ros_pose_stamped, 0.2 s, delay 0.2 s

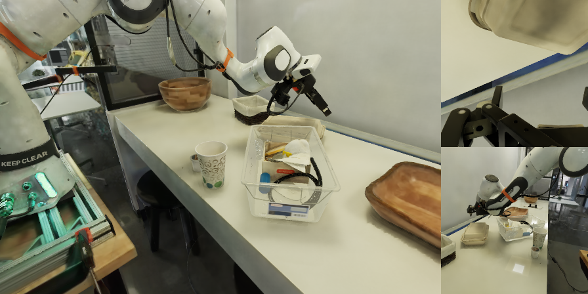R 832 -335 128, 52 -41 -75, 68 73 7, 88. Camera 28 -699 410, 57 68 -46, 75 -66 -5
pose: {position: {x: 0.8324, y: -0.3349, z: 0.1284}, orientation: {x: 0.352, y: 0.866, z: -0.099, w: 0.340}}
gripper: {position: 0.0884}

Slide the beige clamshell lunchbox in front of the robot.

pose: {position: {x: 0.8491, y: -0.3346, z: 0.1119}, orientation: {x: 0.361, y: 0.852, z: -0.096, w: 0.366}}
